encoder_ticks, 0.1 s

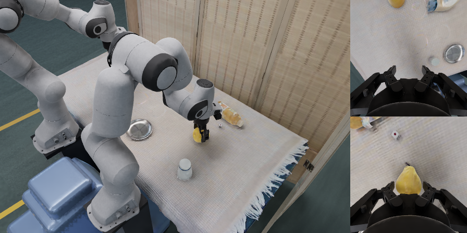R joints -5 16 4 -144 -3 160 -18, 463 -256 42, 0 0 -100, -42 -91 0, 85. L joints 8 -22 -2 -154 -1 133 -17, 383 294 218, 0 0 -100, -35 -94 0, 78. Camera -188 -752 1057, 47 48 -74, 72 -70 0
1988,2231,2095,411,2009,3867,1838,85,2143,1803,2029,291,2037,3558,1855,78

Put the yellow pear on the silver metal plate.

1988,2226,2095,407,2010,3865,1837,45,2143,1803,2029,291,2037,3558,1855,78
